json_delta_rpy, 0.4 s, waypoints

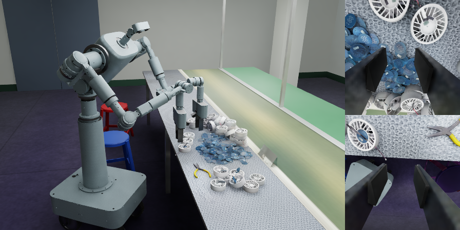R 481 -139 135, 0 0 -100, 52 -85 0, 43. L 516 154 94, 0 1 -100, -64 77 1, 43. Camera 999 -1675 866, -32 88 -34, 94 34 0

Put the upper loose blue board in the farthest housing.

{"right": {"position": {"x": 0.1, "y": -0.1, "z": 0.0}, "rotation": {"roll": 0.1, "pitch": 0.0, "yaw": 0.1}}, "left": {"position": {"x": 5.5, "y": -2.9, "z": -13.3}, "rotation": {"roll": 0.0, "pitch": -0.1, "yaw": -0.2}, "grip": 0.48}}
